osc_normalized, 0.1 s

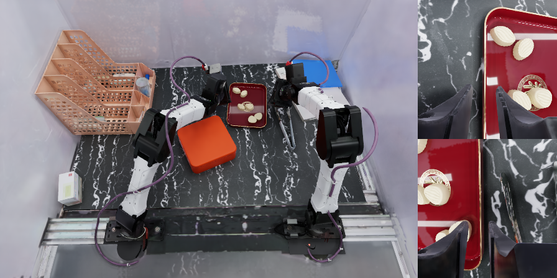R 489 -219 73, 60 20 -77, -11 -94 -33, 21. L 537 -22 70, 82 -27 -51, -10 -94 33, 26. Camera -195 21 954, 51 2 -86, -1 -100 -3

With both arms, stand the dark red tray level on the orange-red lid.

[0.001, 0.015, -0.046, 0.002, 0.023, 0.006, 0.57, -0.004, -0.014, -0.030, 0.002, 0.010, -0.003, 0.44]
